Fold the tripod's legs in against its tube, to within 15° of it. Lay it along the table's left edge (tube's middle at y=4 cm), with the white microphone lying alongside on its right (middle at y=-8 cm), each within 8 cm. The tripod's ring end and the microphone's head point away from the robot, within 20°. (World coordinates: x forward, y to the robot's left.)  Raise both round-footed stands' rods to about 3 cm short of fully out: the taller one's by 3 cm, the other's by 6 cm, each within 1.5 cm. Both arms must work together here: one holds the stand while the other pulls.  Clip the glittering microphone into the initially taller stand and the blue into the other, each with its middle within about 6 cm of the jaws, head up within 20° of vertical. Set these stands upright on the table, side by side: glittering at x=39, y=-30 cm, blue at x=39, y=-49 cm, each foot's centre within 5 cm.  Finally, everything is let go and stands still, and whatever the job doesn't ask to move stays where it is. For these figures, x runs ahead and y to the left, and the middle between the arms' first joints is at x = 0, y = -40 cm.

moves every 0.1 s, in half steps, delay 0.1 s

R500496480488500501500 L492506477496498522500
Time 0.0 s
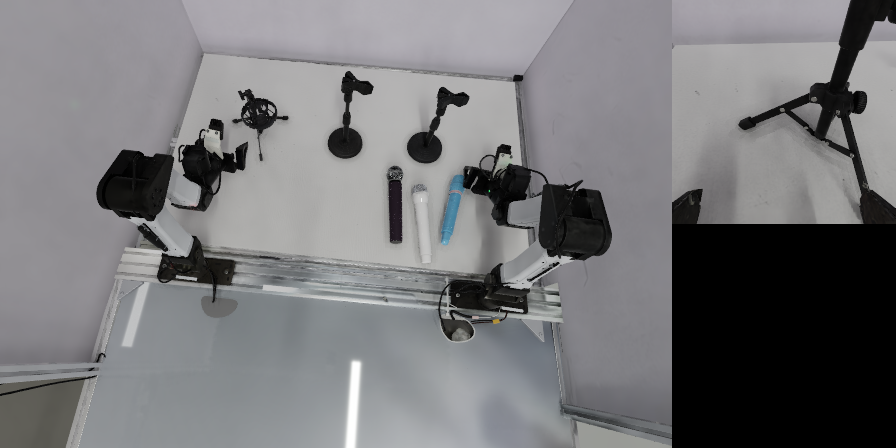C569 R614739385498557582402482510096 L425728403523534591597498476096

R503494460474500504500 L484512453491496545500
R501472442466502503500 L484488423495498569500
R501448438464504499500 L485460409503502584500
R477442434457502493493 L493430412513504593500
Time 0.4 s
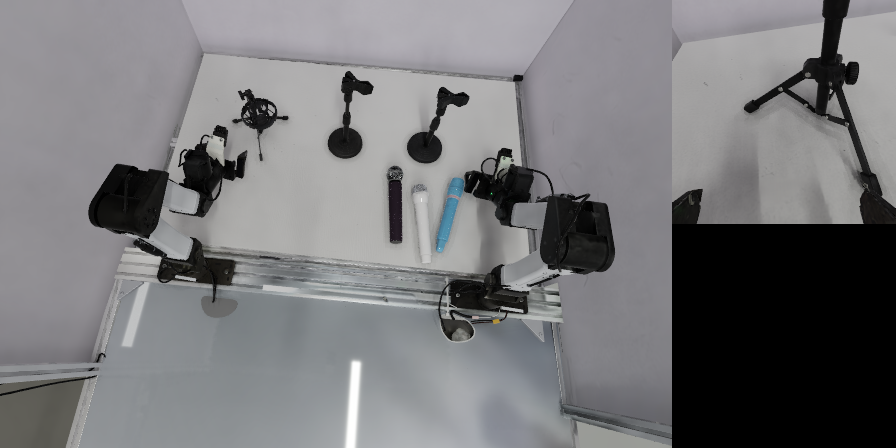C569 R614739378497566575403482513096 L425727396517539590596515475096

R454446429447502488493 L496422420520502597500
R419462414433498485488 L509428441522500597500
R402474397423498484492 L515434459524496596500
R391472392421500484488 L527440484523496594495
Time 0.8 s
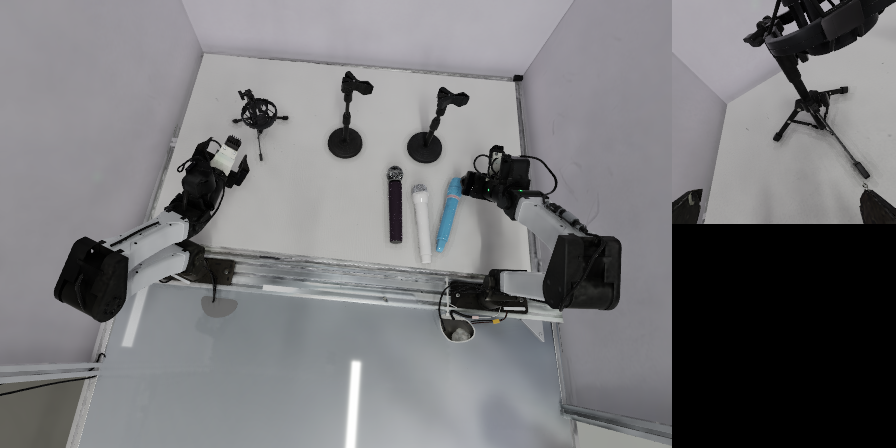C569 R603732369497582557401489510084 L431708385512525596581554476096

R389464394421500484492 L536432503527496592495
R390468406425500484489 L545420515533498588494
R393472416429498485493 L552418518535500586500
R405476437445498488492 L551420516534500576500
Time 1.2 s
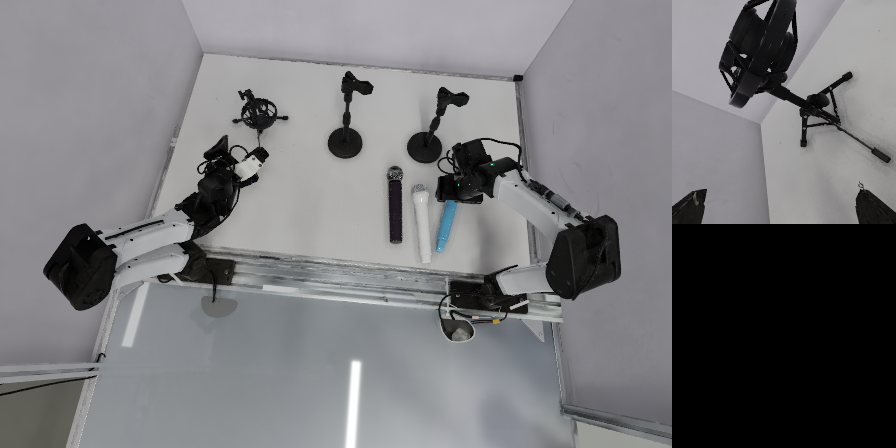C569 R581728357498597523400498502071 L440704383507521598546586479091

R412476457459498491495 L551420516533502568500
R440488479478500496500 L543422515532502552500
R461498495490502499500 L539432513527502542500
R484498501 L531448510520500527500
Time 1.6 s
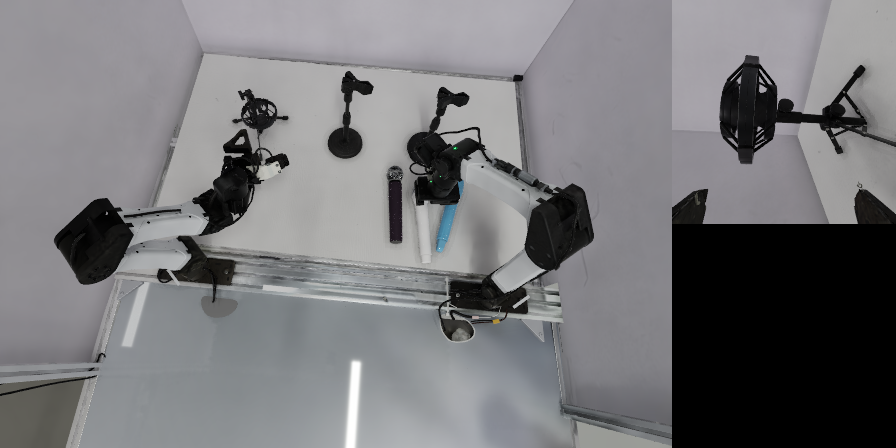C569 R568728351503600502400503497064 L448700384506513599510599487090

R490492507 L527456506515500515500
R490488507 L518462505512500503500
R490486507 L512464505510498497500
R490486507 L508466505508498495500
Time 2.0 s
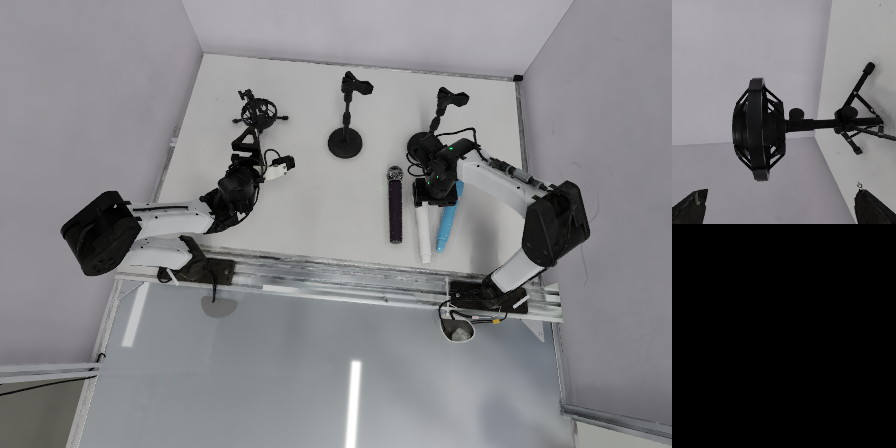C569 R568729351504600501400504497064 L451698384507510599499600491090

R490486507 L508468505508498493500
R490486507 L508470505508500493500
R490488507 L508474503508500493500
R494492504 L506476504506500494500
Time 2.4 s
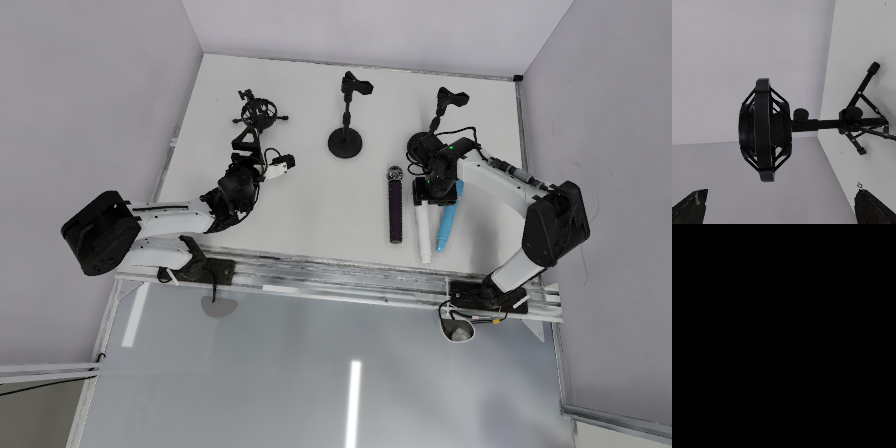C569 R567728351503600501400503499064 L452696385507508599499600492090

R498496500 L504484502504500496500
L502492502
hold
hold
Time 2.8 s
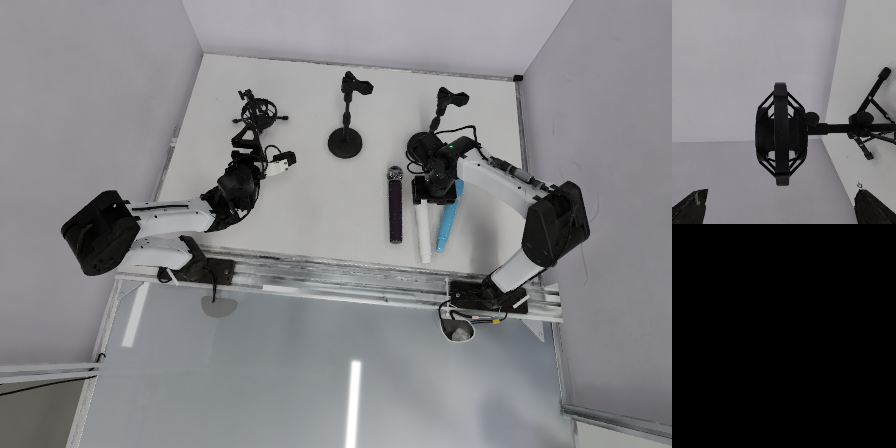C569 R566727351503600502400503499064 L452694385507506600501600494090

hold
R495518508504498504500 L508498519502504498500
R491536517509498507500 L515496539504506496500
R493558515508498505500 L517498559504506498500
R497578508504500504500 L512502571502506498500
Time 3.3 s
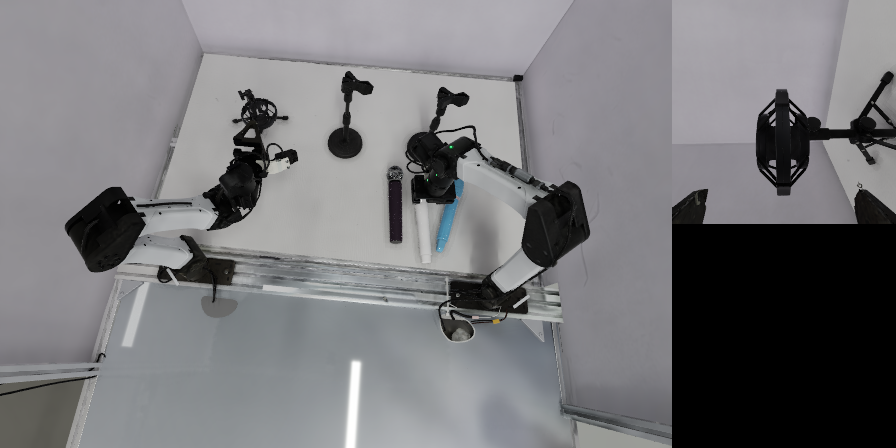C569 R566728352501600504400501499064 L454694388507506600501600494090

R502584502 L508500572
R504582500500500500500 L507500570502506498500
R508566495498500498500 L507500566502506500500
R511554491498500496500 L507504564
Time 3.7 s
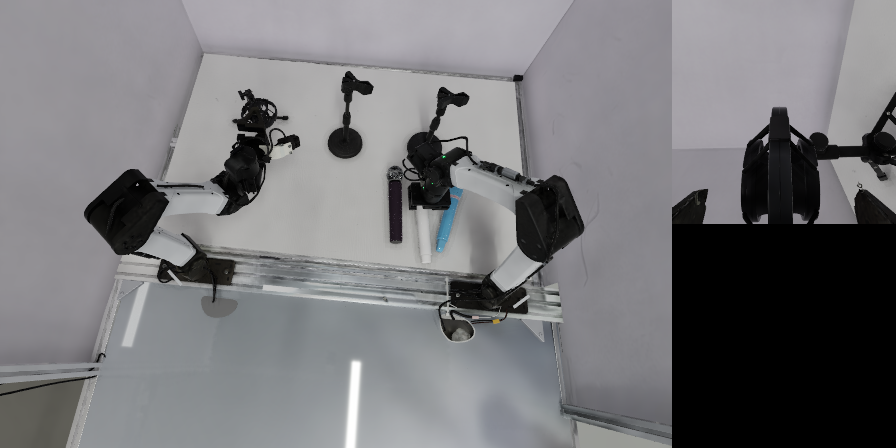C569 R566739352501600503400501499064 L454695399506506600502600494090

R509536491 L502504552500504500500
R511526491 L497502542500502500500
R510520493 L498500524
R510518493 L497500514
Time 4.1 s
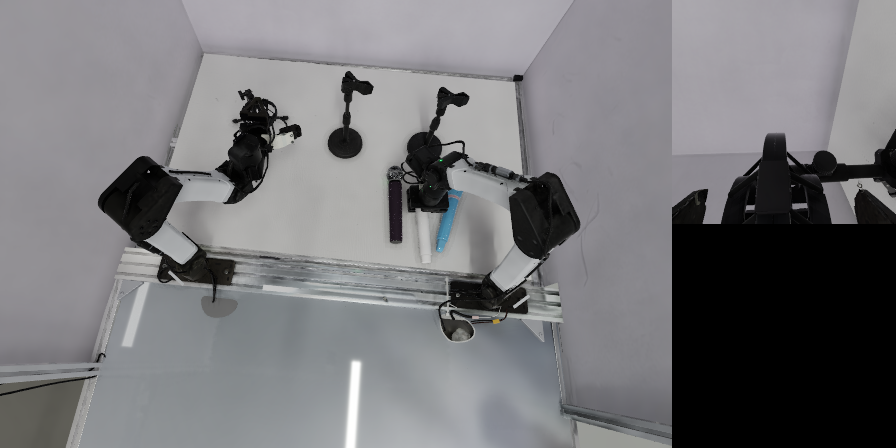C569 R566742352502600502400502499064 L455696406505506600501600494090

R511518491 L499502508
R511518491 L496504506
R509516491 L496504506
R506510498 L496502506
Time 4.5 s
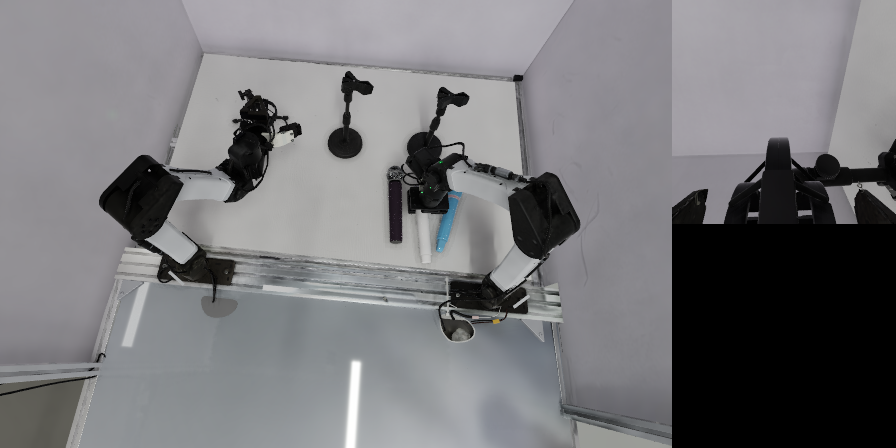C569 R566743351502600502400502499064 L455695407506506600501600494090

R504504502 L500502504
R504502502
R504500502
R504500500
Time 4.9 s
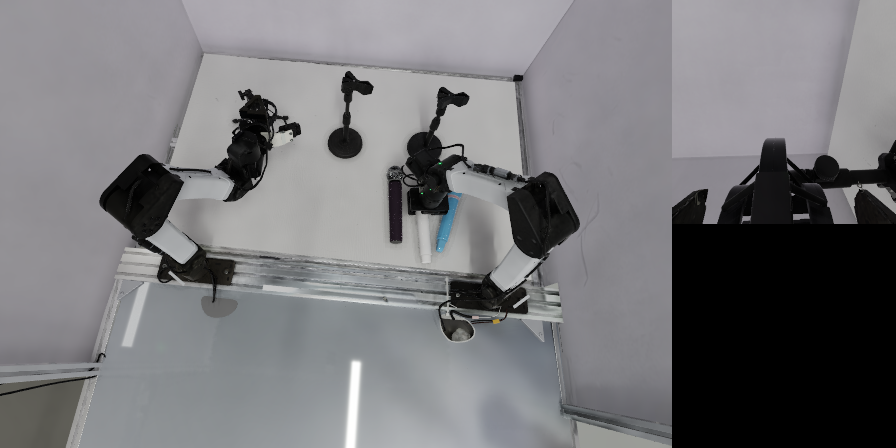C569 R567744351502600502400502499064 L454696408507506600501600494090

hold
hold
R502500500500500500460 L498498500500498500460
R502500500500500500460 L498500500500498500460
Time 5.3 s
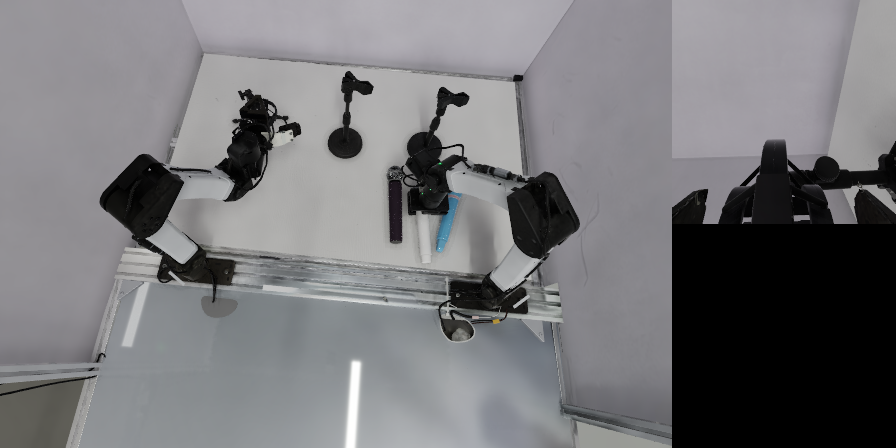C569 R567744351503600502400503499057 L455696408507506600501600494083

R502500500498500500460 L498500500500498500460
R500500500498498500466 L498500498500498500460
R500500498498498500466 L498502498500498500460
R500500498500498500466 L498502498500500500460
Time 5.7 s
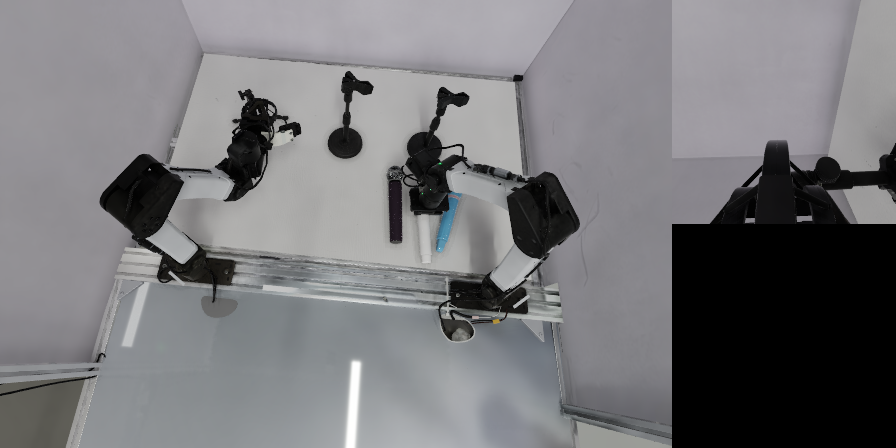C569 R567744351503600502400503499034 L455696408507506600501600494043

L500500498500500500460
L500502498500500500460
L498502498
L500500500
L500500500
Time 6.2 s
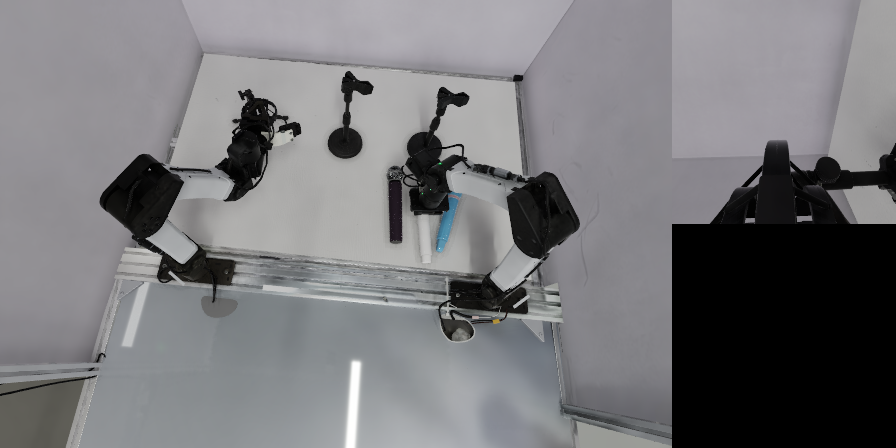C569 R567744351503600502400503499034 L455696408507506600501600494043

L500502498
R509474485494500496490 L492518495483498509490
R518448473487500493490 L483536493467494519490
R503410482490502501490 L473530488456492524490
R484374497497502510490 L463528485446488528490
R423368536511506541490 L452524480442486531490
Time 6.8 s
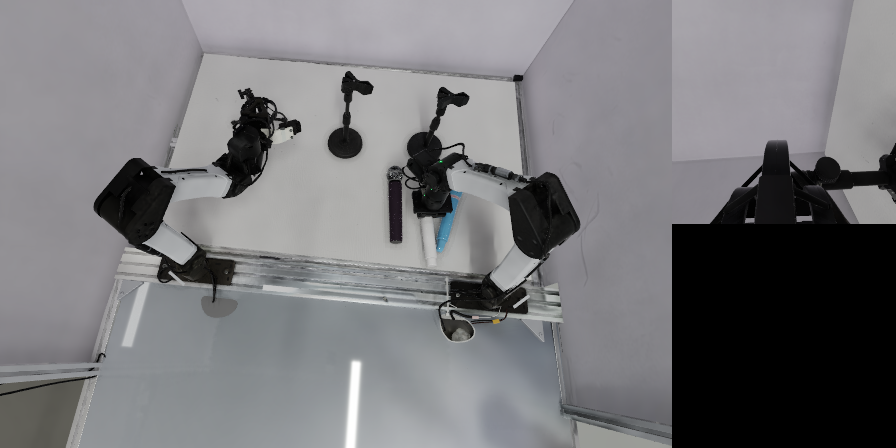C569 R569741348506600496400506498034 L454694408506512599499599488043

R376382556517508565490 L446522478442484531490
R348420558514510579490 L442522472440484531490
R334444561511510587490 L437520469438482531490
R327452568513510591490 L435516465436482533490
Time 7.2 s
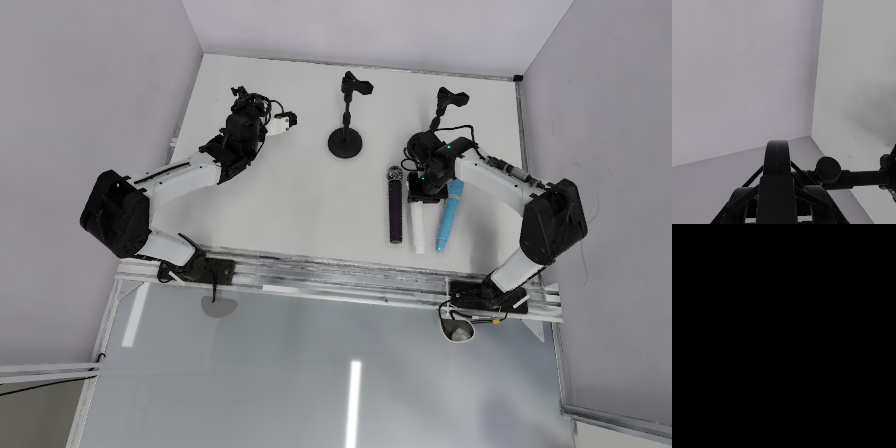C569 R556728354484599502401484500034 L451690408500531595493595469043

R319454572513510593490 L431514461436482533490
R321456568511508593490 L428514457434482533490
R324458560509506592490 L431514459432480531490
R337464549507504588490 L433518461430480532490
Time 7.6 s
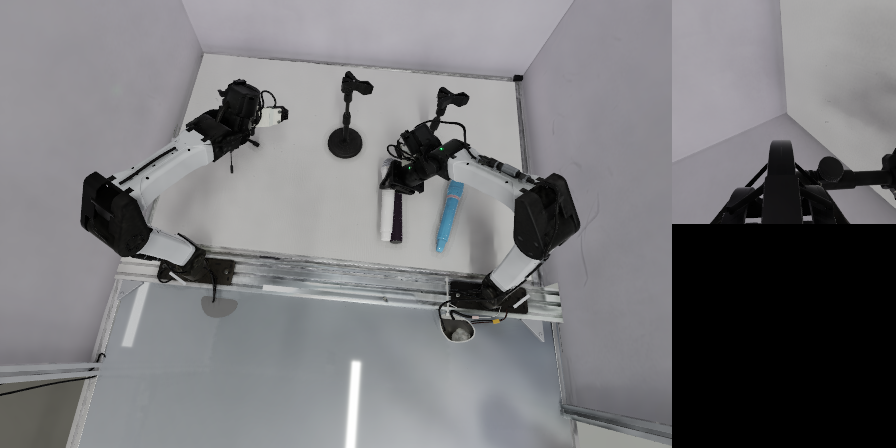C569 R535726363451587509413450504034 L444687407488553584485583446043

R347462544507502584490 L433520459430478530490
R368464534506502572490 L428530457428478532490
R388464529505500562490 L426536458428478532490
R417470518504498546490 L426546458428478532490
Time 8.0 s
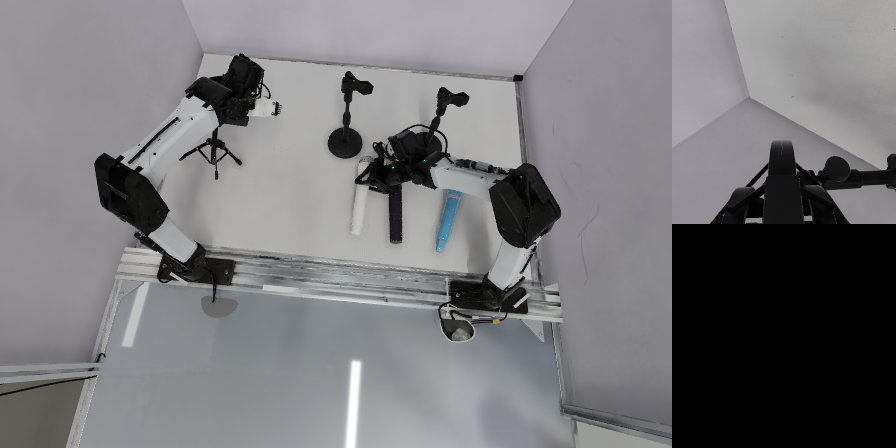C569 R518730368429569511431428508034 L438688407474572564483562424043

R438476509503496534490 L428552457428478532490
R456474501502494524490 L428566457428478532490
R466470499502494520490 L428576457428480534490
R472468498503494518490 L429592459428480534490
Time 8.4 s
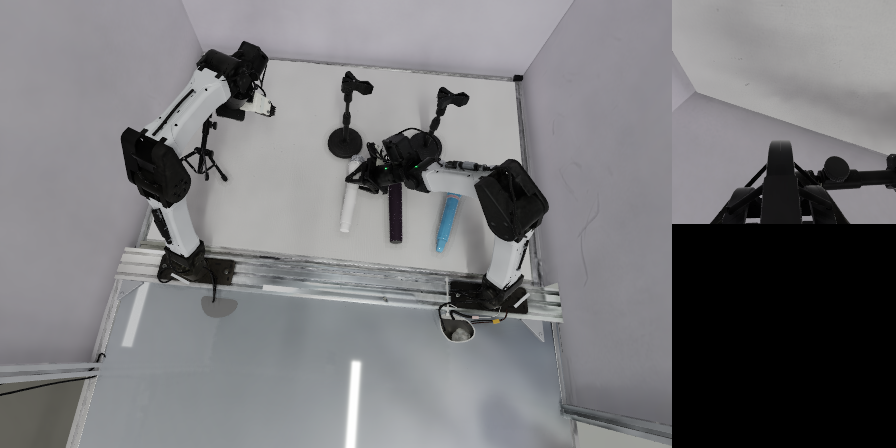C569 R512731369423563512438422509034 L431698409460583539487537408043

R474468498503494518490 L431600463430480532490
R474468498503494516490 L443610468442482527490
R476470498503494516490 L456612475455484520490
R478474498503494514490 L470596476473488512490
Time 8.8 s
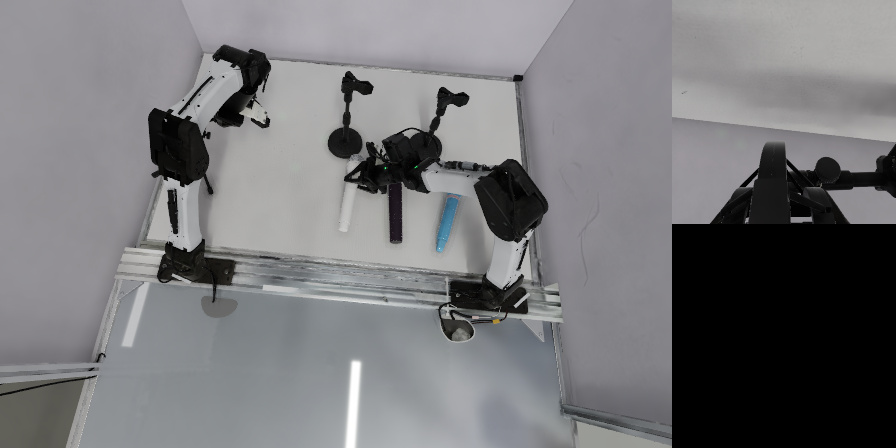C569 R511730369421560512440420509034 L424713409448584513490509401043

R484480499503496510490 L483580483487490507490
R490486501502498506490 L487570485492492505490
R496494502 L489566489496492502490
R498496504 L489568489496492502490
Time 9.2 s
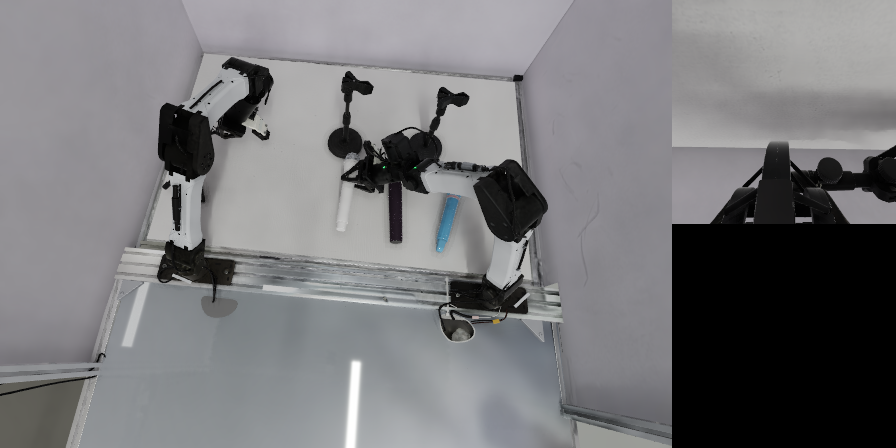C569 R509728369418556511444417507034 L422725408445583505491501400043

R500500504 L489568487496492502490
R502500502 L487560483494492504490
L484554477490492505490
L486536477492494505490
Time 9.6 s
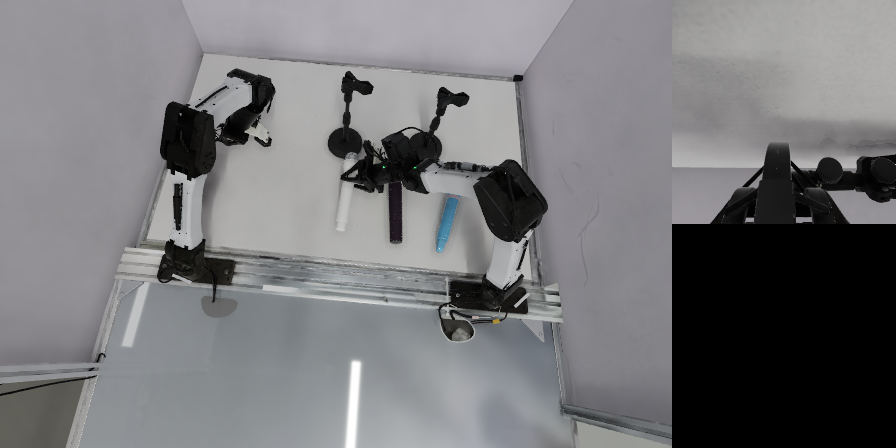C569 R509727369418556511445417507034 L422733407445583505491500400043

L486522479494494504490
L489516483496492504490
L491512489498492502490
L491510489498492502490
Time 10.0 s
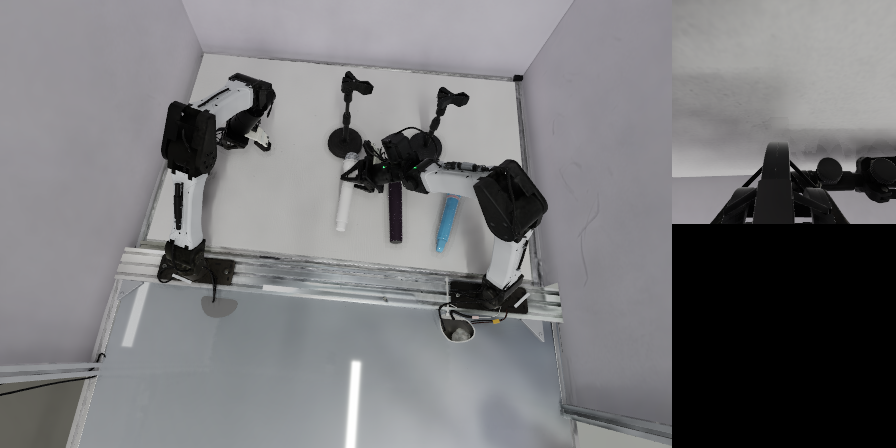C569 R509727369418556511445417507034 L421736406444583503491497400043

L491510489498492502490
L491510489498492502490
L491510491498492502490
L493508492498494500490
L498506494
L502504496
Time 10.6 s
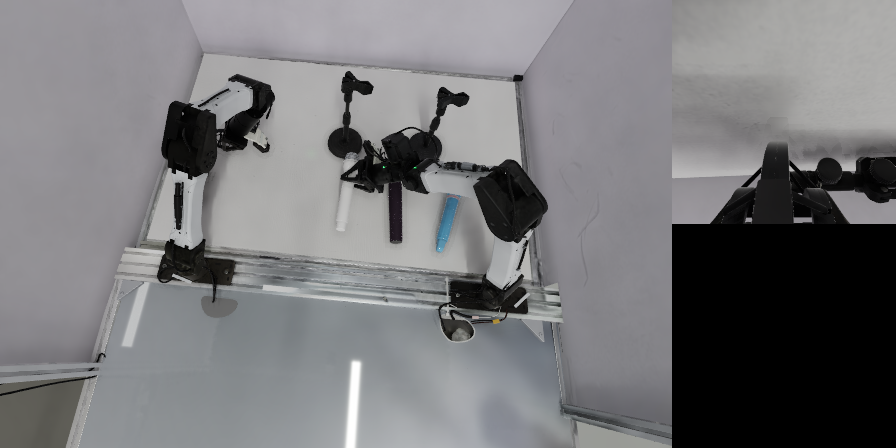C569 R509727369418556511445417507034 L420737405442582501493496400043

L504500500
L506500502
L504498502
L504500502
L504500502
L504500502
L504500502
L504500502
L504500502
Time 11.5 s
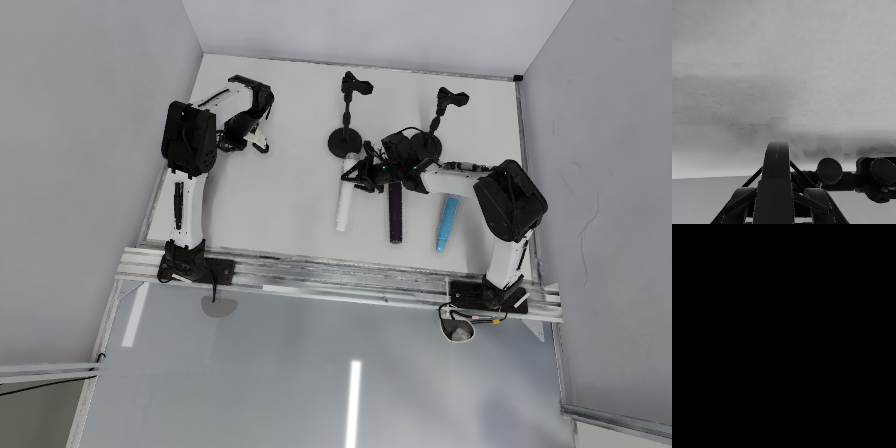C569 R509728369418556511444417507034 L419737404442581500494496400043

L504500502
L504500502
L504500502
L504500502
L504500502
L504500502502500500528
L504500502502500500528
L504500502502500500527
L489490487490506507500
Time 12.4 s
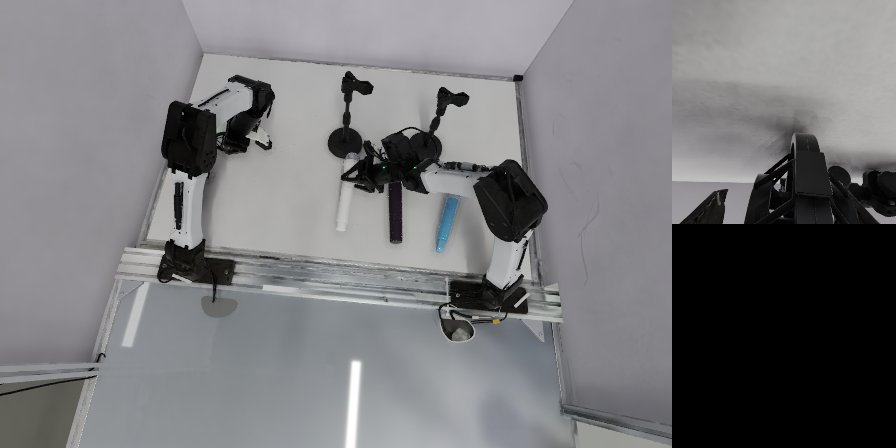C569 R509728369418556511444417507034 L422739407446584503498503400068

L484488481487508511500
L482488481485508511500
L484488481487508511500
L485488485489508509500
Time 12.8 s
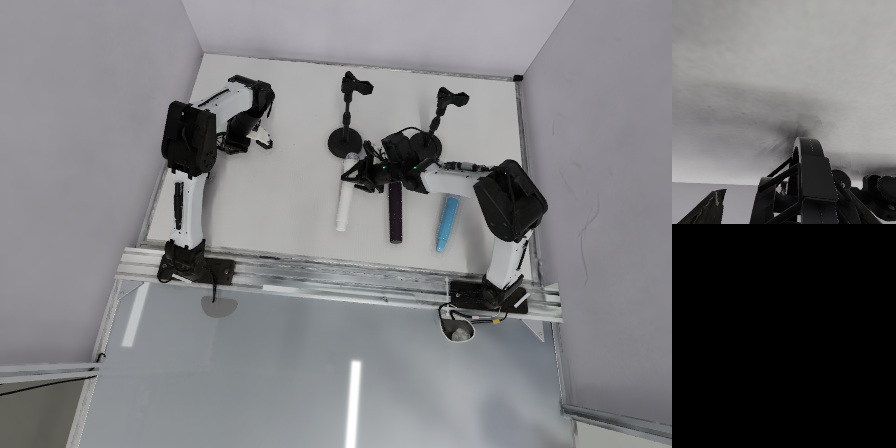C569 R509728369418556511444417507034 L422739407446584503498502400070

L489490491493506509500
L503468488496502506500
L517448481498498506500
L543422485508492501500
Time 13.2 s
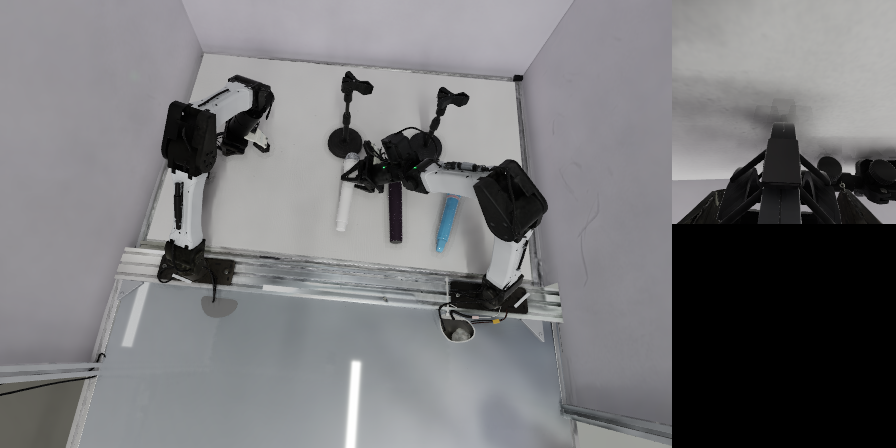C569 R509728369418556511444417507034 L420737404443582499496496400070

L570402493518490497500
L594410491528474478500
L605424482533460461500
L608454466534442441500
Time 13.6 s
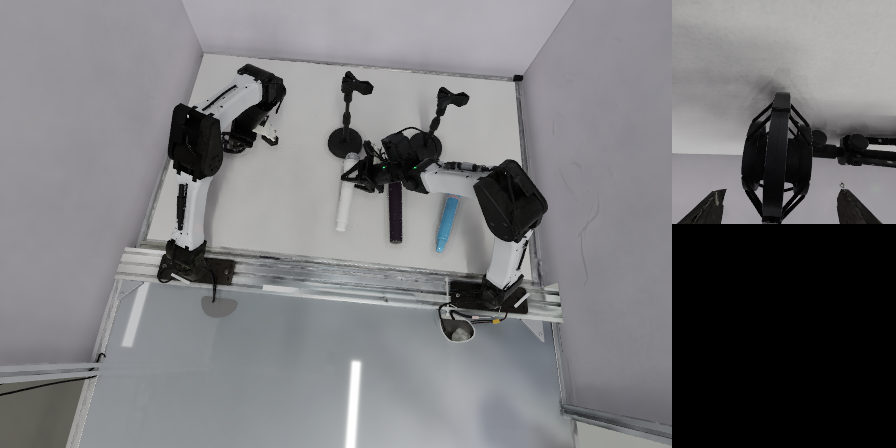C569 R509728369418556511444417507034 L430726404444583503498502400070

L611468461534430427500
L613472459536426421500
L615478459536424417500
L620484465536424417500
